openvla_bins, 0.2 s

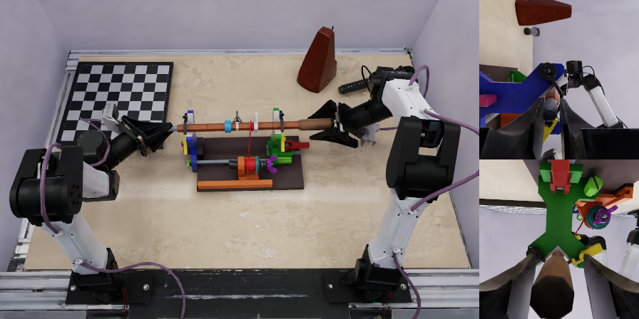R 193 -79 985, -69 32 65, 2 90 -43, 50. L -185 -81 975, 69 -63 37, 0 -51 -86, 14. Camera 957, -1 -48 -88

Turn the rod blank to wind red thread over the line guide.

127 127 127 158 127 127 146 129 128 128 98 128 128 0
